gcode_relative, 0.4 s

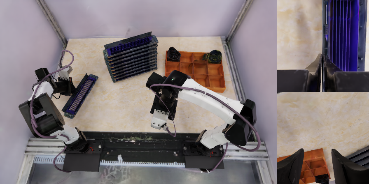R 154 -105 184, -9 13 -99, 28 95 10, 50. L 304 385 79, 59 -36 -73, -31 -93 20, 4. Camera -184 -40 956, 48 6 -88, 3 -100 -6

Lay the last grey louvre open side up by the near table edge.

T1 G91 G1 X0.0 Y0.0 Z0.0 A0.0 B0.0 C0.0 S50.2
T2 G91 G1 X-30.9 Y-31.2 Z10.3 A0.0 B-0.3 C-7.1 S0.0
